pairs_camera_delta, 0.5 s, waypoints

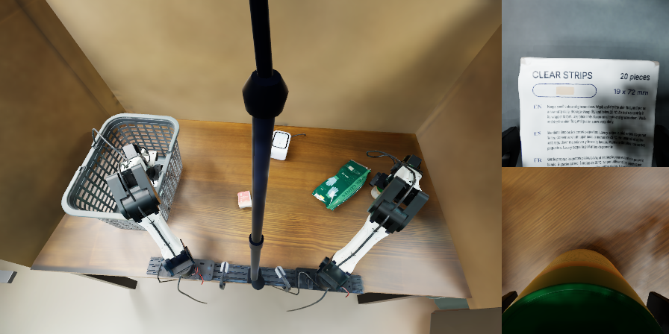R 581 107 1055, 15 35 93, 75 57 -34, 94. L -430 39 1084, -4 15 99, 100 -7 5, 86. Camera 979, 1 -54 -84

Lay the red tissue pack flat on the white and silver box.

R: position x=+4 y=-1 z=-2 rotation rx=-0.1 ry=+0.7 rz=+0.5 grip=+1 | L: position x=-2 y=-1 z=-2 rotation rx=+0.0 ry=-1.0 rz=+0.0 grip=+1
